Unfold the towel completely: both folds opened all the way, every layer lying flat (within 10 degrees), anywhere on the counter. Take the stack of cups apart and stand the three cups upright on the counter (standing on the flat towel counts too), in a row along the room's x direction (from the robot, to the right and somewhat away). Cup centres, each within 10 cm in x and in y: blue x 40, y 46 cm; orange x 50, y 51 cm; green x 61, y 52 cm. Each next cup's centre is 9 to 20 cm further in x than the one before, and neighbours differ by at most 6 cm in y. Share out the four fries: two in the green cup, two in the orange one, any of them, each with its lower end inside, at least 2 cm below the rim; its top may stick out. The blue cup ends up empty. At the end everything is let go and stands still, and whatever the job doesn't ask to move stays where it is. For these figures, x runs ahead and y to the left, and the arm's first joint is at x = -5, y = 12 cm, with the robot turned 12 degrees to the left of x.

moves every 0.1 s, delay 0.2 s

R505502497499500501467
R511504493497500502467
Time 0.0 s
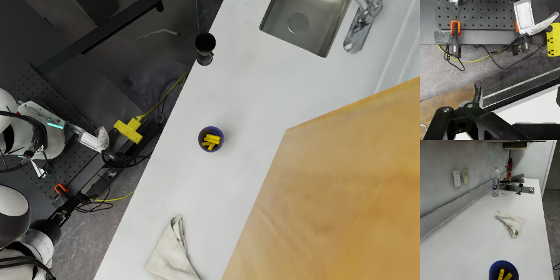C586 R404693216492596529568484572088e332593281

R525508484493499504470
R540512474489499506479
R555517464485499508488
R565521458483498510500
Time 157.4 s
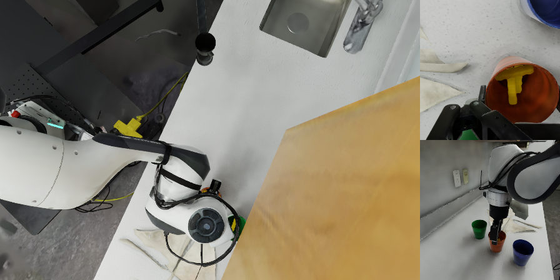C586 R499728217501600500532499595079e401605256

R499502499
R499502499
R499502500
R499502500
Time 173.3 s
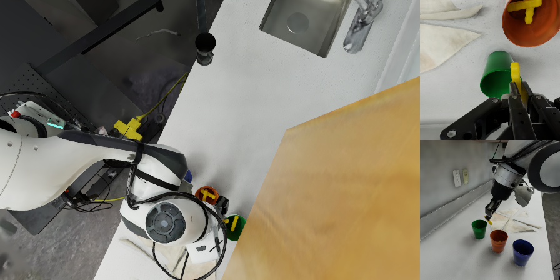C586 R511707203531593483547500588009e392600257

R528534485504498506491
R519538493505498506491
R513538498506498507491
R509532501506497506491
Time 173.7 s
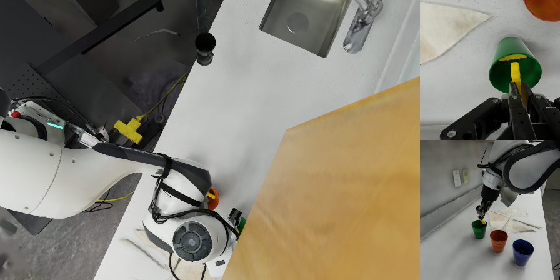C586 R518715197526595483548502588009e403607255

R507525502506497505491
R506516503505497503491
R505510504505498502491
R504505504505498501491
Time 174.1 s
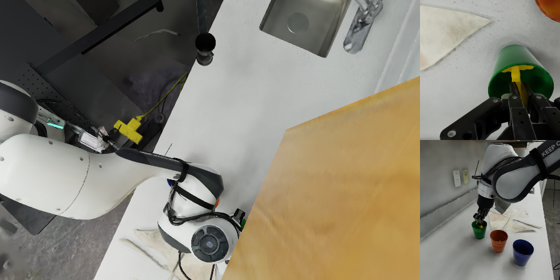C586 R519724196521597486547503588009e409612253

R503502505504498501491
R502501505504498500491
R502501505504498500491
R501502505504498500491
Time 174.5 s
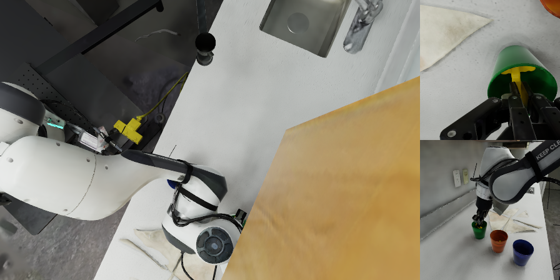C586 R520725196520597486547503588009e410614253

R501501504503498500491
R501501502
hold
hold
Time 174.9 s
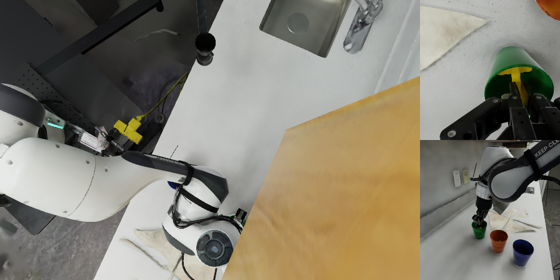C586 R520725197520597489546500589009e410614252

hold
hold
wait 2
R500500500500500500514
R500500500500500500511
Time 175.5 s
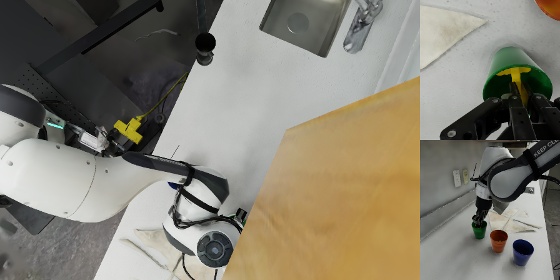C586 R520726197520597490545500589009e410614252

R500500500500500500511
hold
hold
hold
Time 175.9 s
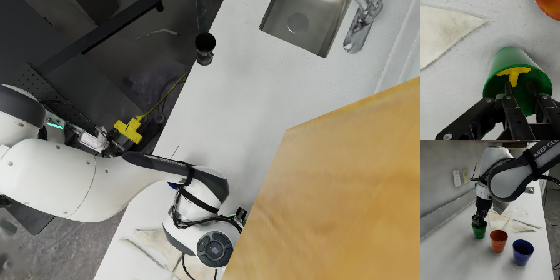C586 R520726197520597490545500589020e410614252

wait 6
R500499500
R499496500
R498492501
R495483502
R491474502
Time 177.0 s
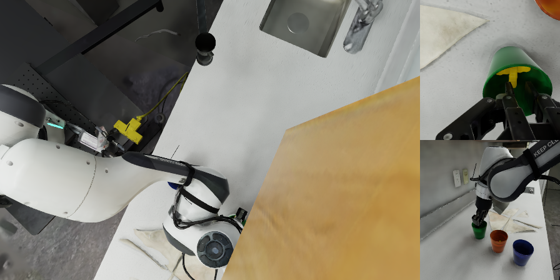C586 R520725197520597490545500589020e410614252

R479466502500502500500
R467461502501504500500
R448463501501507500500
R433468501502510500500
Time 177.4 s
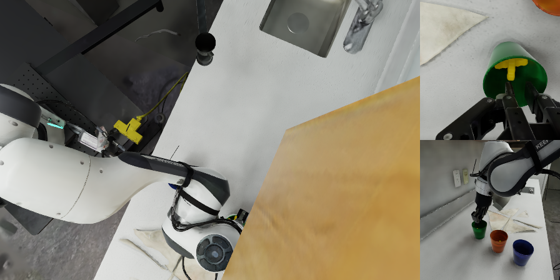C586 R520719196521597491546499589020e407611252

R420473499503514501500
R413475497504516502500
R410475492505519503500
R410475488506521505500
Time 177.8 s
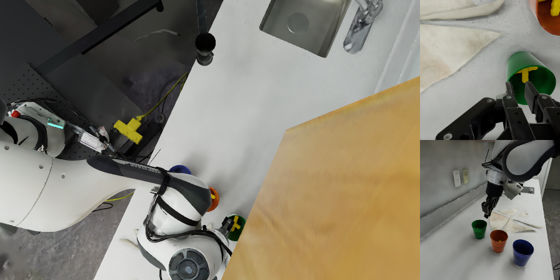C586 R504711192520598491555496583020e396602253

R411474484507523506500
R413474481507524507500
R421476481506523507500
R428478482505522506500
